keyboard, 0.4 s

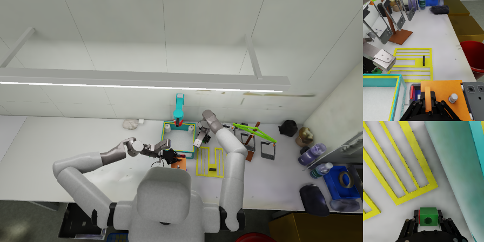R 170 1220 679, 0 100 0, -86 0 51, 35. L -1 1054 465, 87 50 -3, -4 0 -100, 10. Camera 1235, 1 82 57, 100 -1 0

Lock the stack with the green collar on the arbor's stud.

R> d1 r12 s1 x35 L> x10
